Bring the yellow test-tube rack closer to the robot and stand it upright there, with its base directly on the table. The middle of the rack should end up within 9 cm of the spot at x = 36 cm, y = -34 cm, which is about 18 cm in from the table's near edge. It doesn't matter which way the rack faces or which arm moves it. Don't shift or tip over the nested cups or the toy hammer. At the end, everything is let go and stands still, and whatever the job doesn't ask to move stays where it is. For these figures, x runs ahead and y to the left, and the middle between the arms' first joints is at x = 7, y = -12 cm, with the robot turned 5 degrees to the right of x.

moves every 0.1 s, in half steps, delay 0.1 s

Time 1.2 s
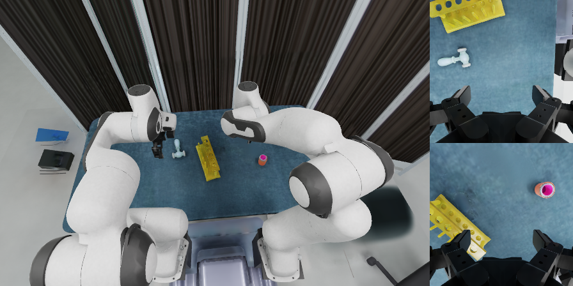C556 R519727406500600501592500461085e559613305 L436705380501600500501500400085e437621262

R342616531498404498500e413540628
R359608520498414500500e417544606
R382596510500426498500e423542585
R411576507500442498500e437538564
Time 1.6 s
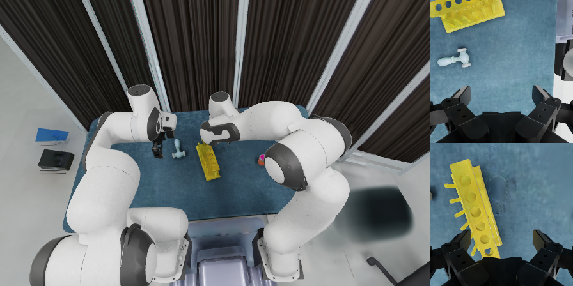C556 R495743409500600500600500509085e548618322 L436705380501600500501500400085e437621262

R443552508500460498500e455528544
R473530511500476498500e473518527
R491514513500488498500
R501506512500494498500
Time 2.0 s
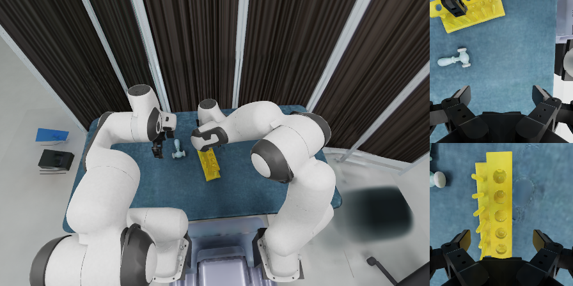C556 R486751409500600500596500528085e541621328 L436705380501600500501500400085e437621262

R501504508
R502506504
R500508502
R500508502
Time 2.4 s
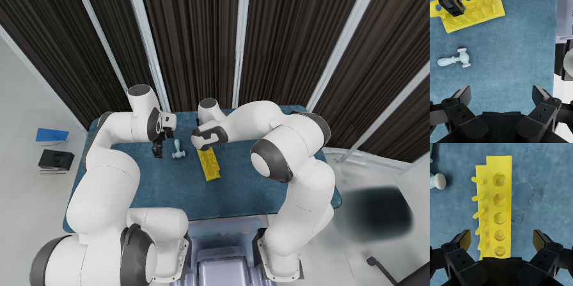C556 R486750410499600501596500529085e541622329 L436705380501600500501500400085e437621262

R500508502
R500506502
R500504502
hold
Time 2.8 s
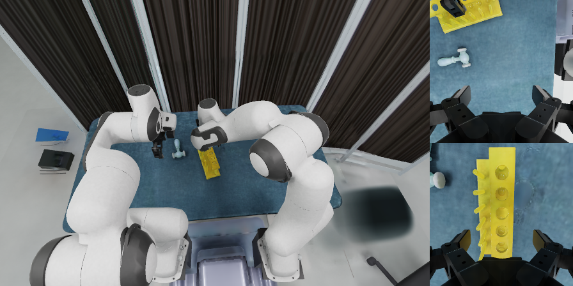C556 R486751410500600500595500530085e541622329 L436705380501600500501500400085e437621262

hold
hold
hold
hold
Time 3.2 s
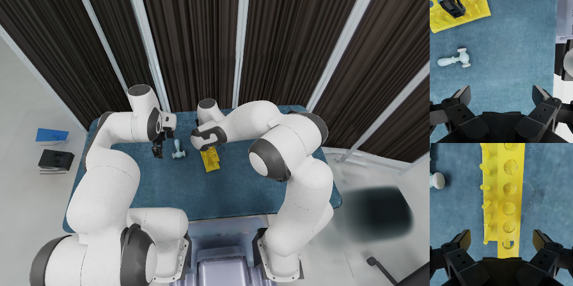C556 R485752410500600500595500531085e540622330 L436705380501600500501500400085e437621262

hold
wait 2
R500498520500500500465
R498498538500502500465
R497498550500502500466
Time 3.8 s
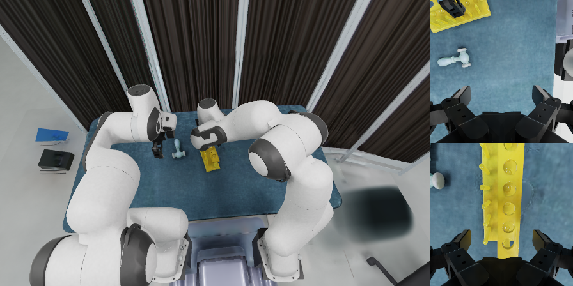C556 R486751411500600500595499530076e540622330 L436705380501600500501500400085e437621262

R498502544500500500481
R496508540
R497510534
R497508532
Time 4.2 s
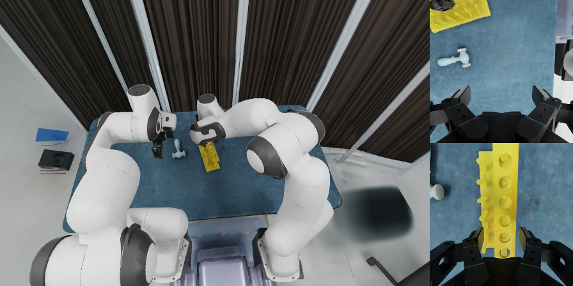C556 R485750416501600501595499530050e539624332 L436705380501600500501500400085e437621262

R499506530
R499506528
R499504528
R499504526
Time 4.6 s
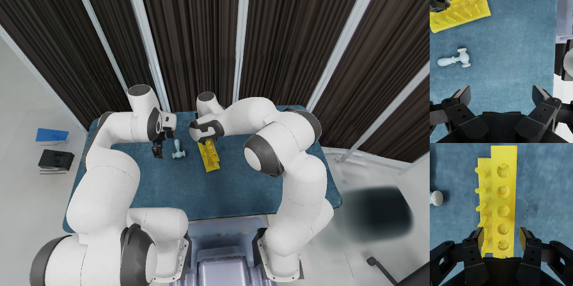C556 R485751420501600501595499530050e538625335 L436705380501600500501500400085e437621262

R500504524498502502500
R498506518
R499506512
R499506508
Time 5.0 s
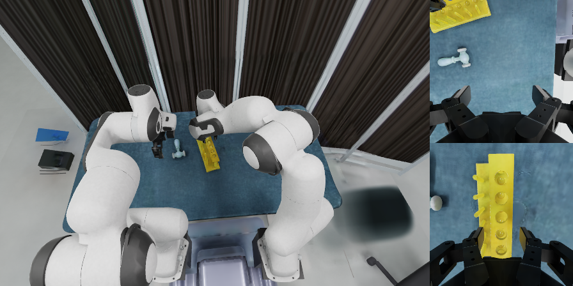C556 R485751422501600501596499530050e538626336 L436705380501600500501500400085e437621262

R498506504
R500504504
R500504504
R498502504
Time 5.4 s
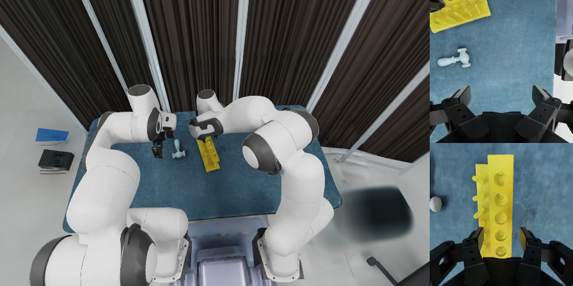C556 R485751423501600500596499529050e537627336 L436705380501600500501500400085e437621262

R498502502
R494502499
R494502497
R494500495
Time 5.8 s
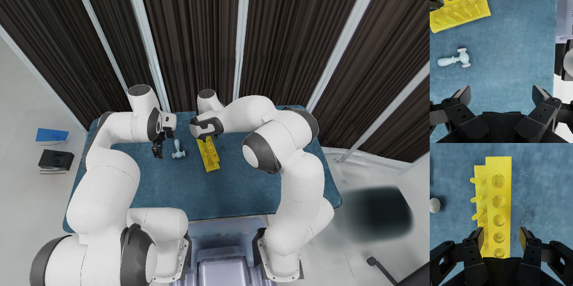C556 R485751424501600500596499529050e538627337 L436705380501600500501500400085e437621262

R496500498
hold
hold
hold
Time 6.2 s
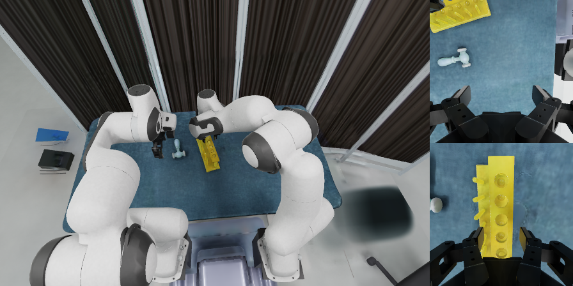C556 R485752423500600500596500529050e537627337 L436705380501600500501500400085e437621262

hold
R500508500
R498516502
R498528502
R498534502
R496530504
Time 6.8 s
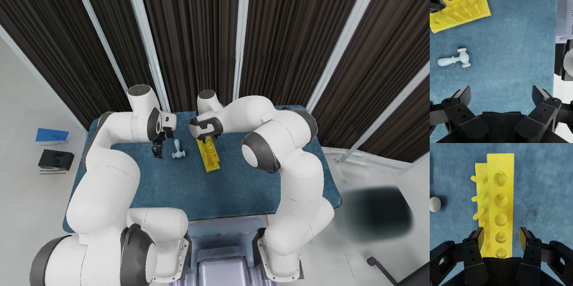C556 R485753423501600499596500529050e537628338 L436705380501600500501500400085e437621262

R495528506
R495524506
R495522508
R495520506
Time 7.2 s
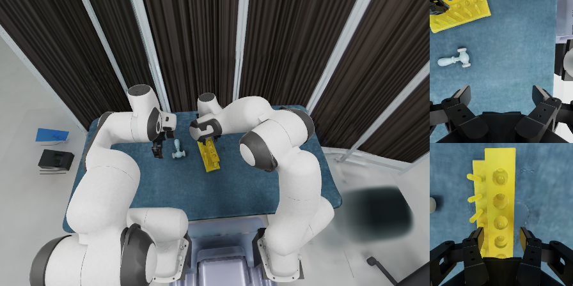C556 R485757423501600498596499529050e536629340 L436705380501600500501500400085e437621262

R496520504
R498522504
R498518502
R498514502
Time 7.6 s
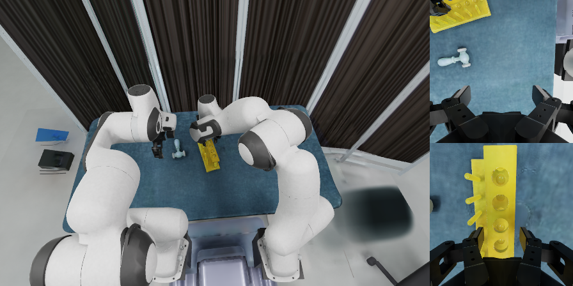C556 R485760423501600498596499529050e535630341 L436705380501600500501500400085e437621262

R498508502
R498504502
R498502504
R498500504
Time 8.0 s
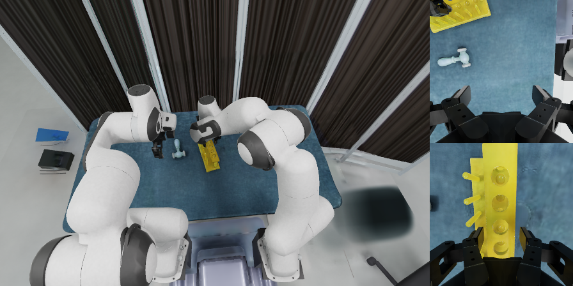C556 R485761423501600499596499529050e535631341 L436705380501600500501500400085e437621262

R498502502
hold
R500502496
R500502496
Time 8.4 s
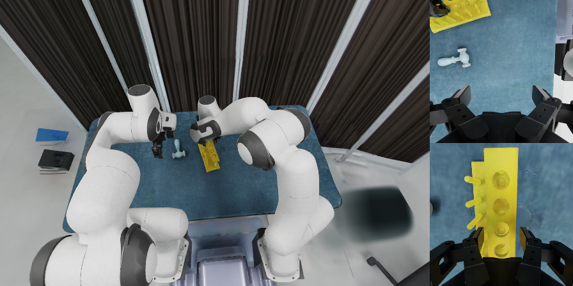C556 R485761424500600500596500529050e535631341 L436705380501600500501500400085e437621262

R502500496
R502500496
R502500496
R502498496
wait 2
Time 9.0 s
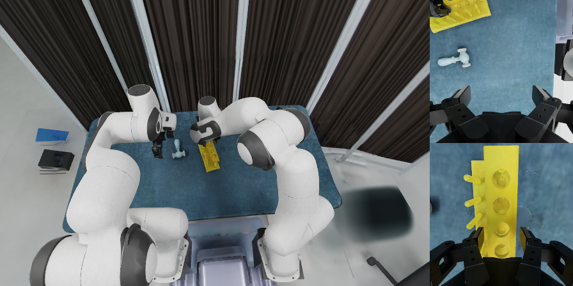C556 R485762423500600500596500529050e535631342 L436705380501600500501500400085e437621262

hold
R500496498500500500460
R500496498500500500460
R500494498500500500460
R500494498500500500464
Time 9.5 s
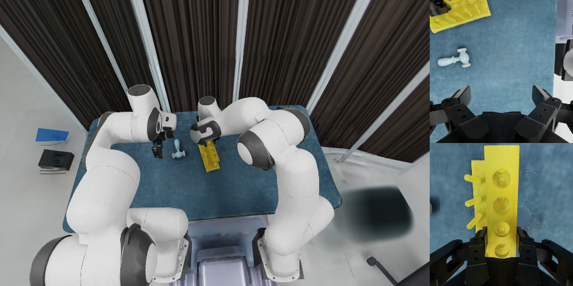C556 R485762423500600500596500529036e535631341 L436705380501600500501500400085e437621262

R500468498500500500464
R500444498500500500464
R511412491
R522390482
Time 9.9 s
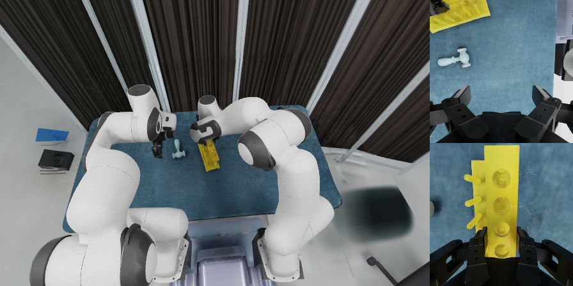C556 R484759424500600500596500529036e536629340 L436705380501600500501500400085e437621262

R546384466
R567390452
R562426458
R548458467
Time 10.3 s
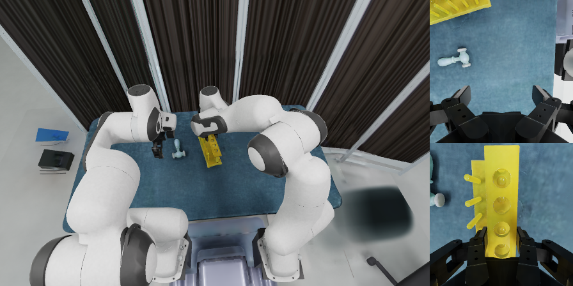C556 R488744421499600501596500529036e541623332 L436705380501600500501500400085e437621262

R526486480
R511500489
R506506497
R504504500
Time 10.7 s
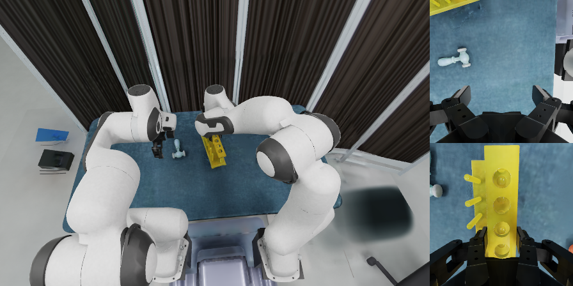C556 R493740417499600500596500529036e545620327 L436705380501600500501500400085e437621262

hold
R502500504
R502500504
R500500504
R497500506
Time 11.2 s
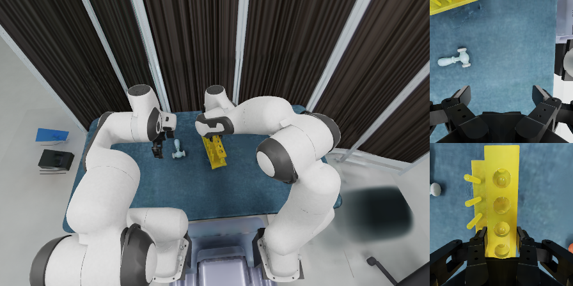C556 R493740417500600500596500529036e545620327 L436705380501600500501500400085e437621262

R497498506
R495498506
R495498506
R498500504
R498502504
hold
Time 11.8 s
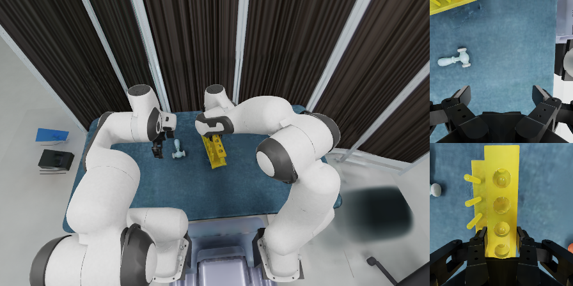C556 R493740417500600500596500529036e545620327 L436705380501600500501500400085e437621262

hold
hold
hold
hold
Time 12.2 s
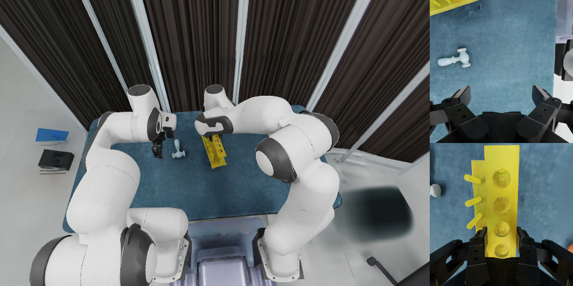C556 R493740418500600500596500529036e545620327 L436705380501600500501500400085e437621262

hold
R524498484502496500490
R547498469502492500490
R571498451502486500490
R589496436502480500490
R589490432504478502490
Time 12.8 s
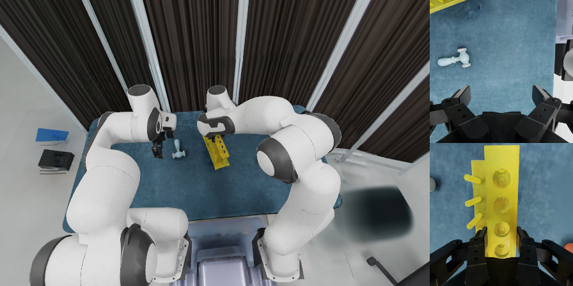C556 R497741416501600498594500534036e546619326 L436705380501600500501500400085e437621262

R591488429504476502490
R592486427506474503490
R585488430506476503490
R587490430506476503490
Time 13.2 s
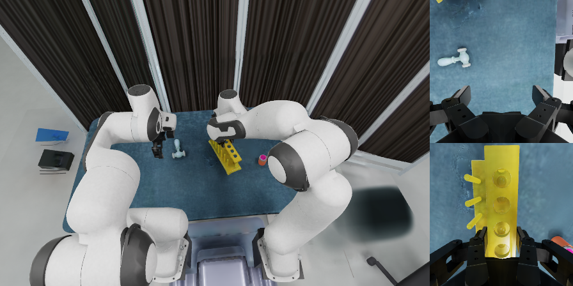C556 R509741408501600497589500545036e552616319 L436705380501600500501500400085e437621262

R589492430506476503490
R585494434508476503490
R587496432508476503490
R589500430508474503490
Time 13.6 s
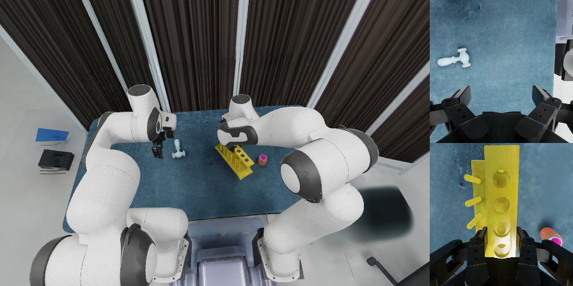C556 R520741401501600497583501555036e558614311 L436705380501600500501500400085e437621262

R583500434508476501490
R583508434508476501490
R583516432508474503490
R575518435506476503490
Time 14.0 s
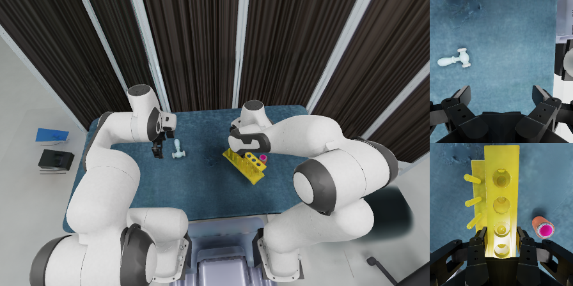C556 R532742394501600497576501565036e564613303 L436705380501600500501500400085e437621262

R573534437506482503490
R566544442506488503490
R559550448508492503490
R547554456506494501490
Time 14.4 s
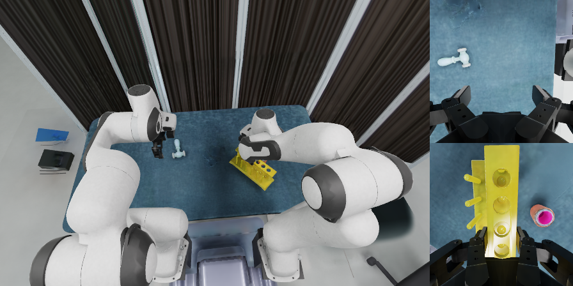C556 R542747387501600497570501572036e567613298 L436705380501600500501500400085e437621262

R534552465506496501490
R523548474506498501490
R516544481
R516542485
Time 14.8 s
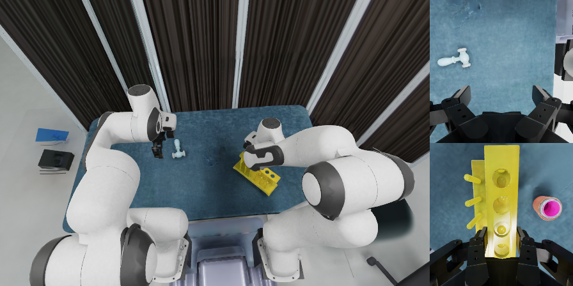C556 R546753383500600499568501573036e567613299 L436705380501600500501500400085e437621262

R515538487
R513534489
R511532491
R509530491
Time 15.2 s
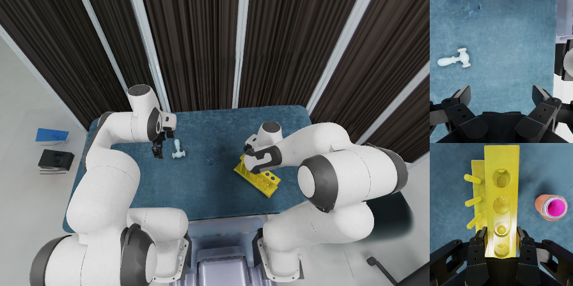C556 R547758382500600499568501573036e566613303 L436705380501600500501500400085e437621262

R507530489
R507524489
R505518488
R505512488
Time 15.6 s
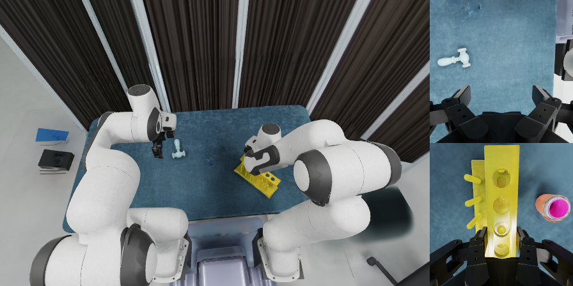C556 R548760382501600499568500573036e565613306 L436705380501600500501500400085e437621262

R503508490
R503506490
R503506490
R503504490
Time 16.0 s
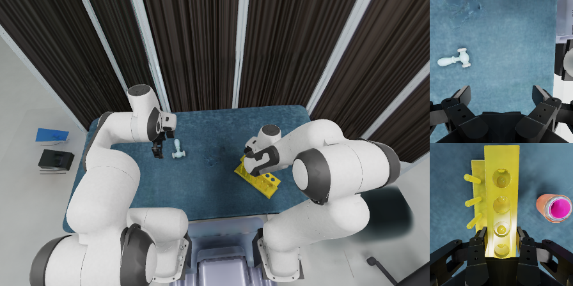C556 R548761382501600500568500573036e564613307 L436705380501600500501500400085e437621262

R503502494
R502500496
R502500496
R502500496
R502500496
R503500494
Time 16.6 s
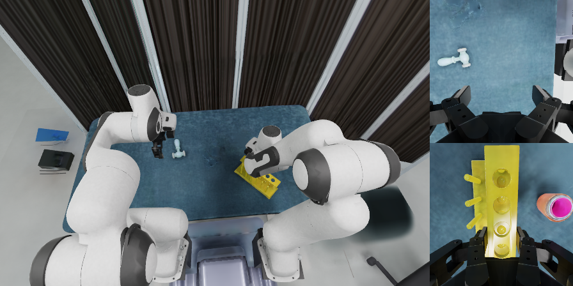C556 R548762382500600500568499573036e564613307 L436705380501600500501500400085e437621262

R501500494
R501500494
R501500494
R501500494
R500500496498500500514
R500498500498500500513
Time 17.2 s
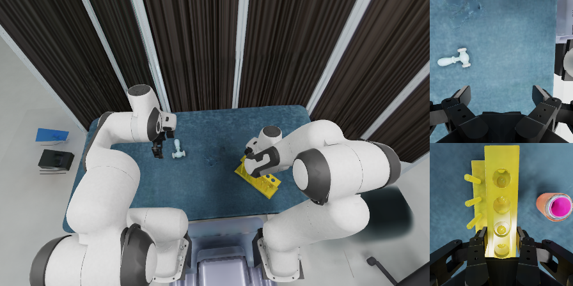C556 R548762382500600501568499573036e564613307 L436705380501600500501500400085e437621262

R500474500498500500513
R498450500498500500510
R496408504
R493372507
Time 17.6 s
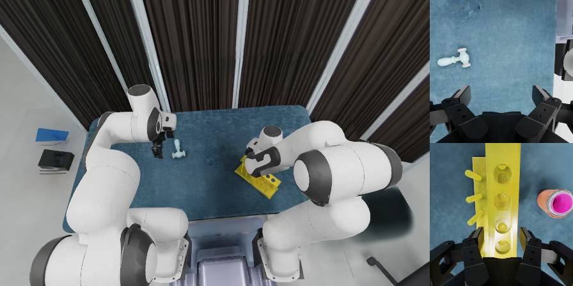C556 R549760380500600499568501573049e565613304 L436705380501600500501500400085e437621262

R495352514
R497348514
R499372512506500499535
R499400510504500498535
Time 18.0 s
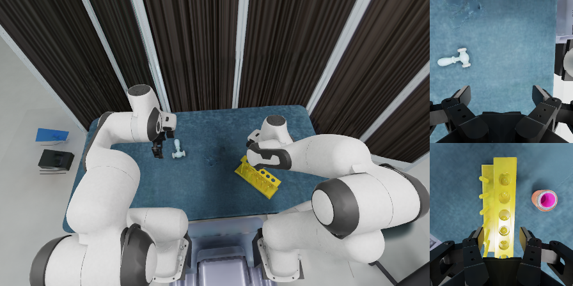C556 R548744380499600499568502574050e571614288 L436705380501600500501500400085e437621262

R501438508502502496535
R501466508500502496522
R501480510498502496509
R501486510
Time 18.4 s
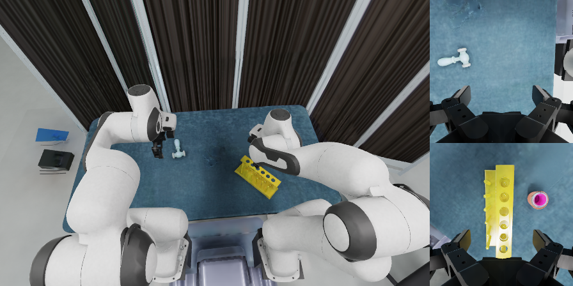C556 R548735380498600501567501574085e575616278 L436705380501600500501500400085e437621262

R501486510
R501486512
R501486512
R499490510
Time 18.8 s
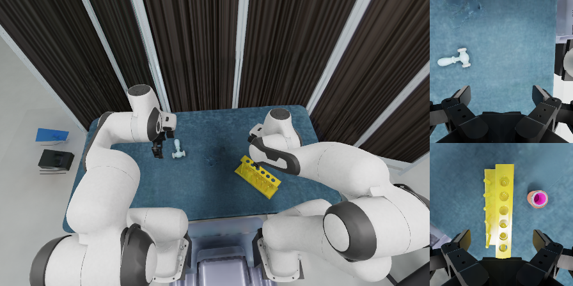C556 R549735380498600500567501574085e575616278 L436705380501600500501500400085e437621262

R497494508
R496500504
R494504501
R494506499
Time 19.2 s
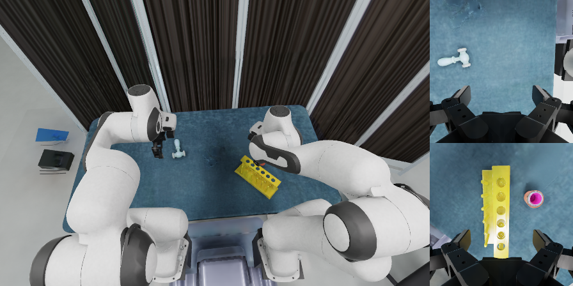C556 R549733382500600500568500573085e575616278 L436705380501600500501500400085e437621262

R496506500
hold
hold
hold
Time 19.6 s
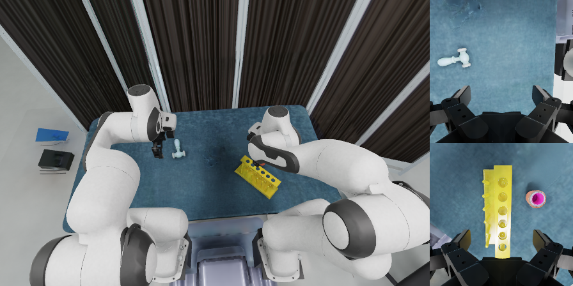C556 R548734381500600499568500573085e574616279 L436705380501600500501500400085e437621262

hold
hold
hold
hold
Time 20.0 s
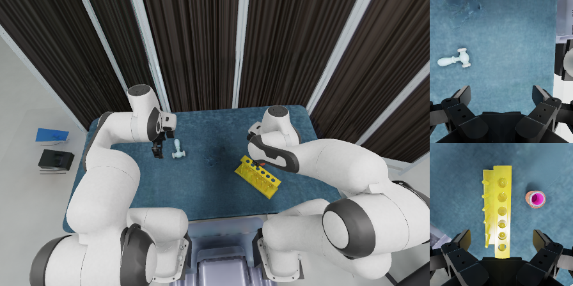C556 R548734382500600499568500573085e574616280 L436705380501600500501500400085e437621262

hold
hold
hold
hold
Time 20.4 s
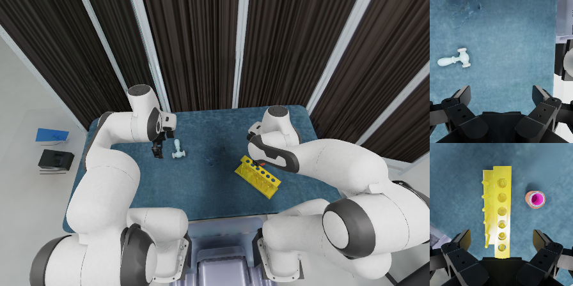C556 R548734382500600500568500573085e574616280 L436705380501600500501500400085e437621262

hold
hold
hold
hold
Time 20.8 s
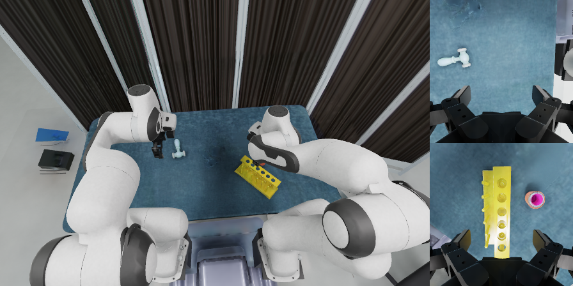C556 R548734382500600500568500573085e574616280 L436705380501600500501500400085e437621262

done
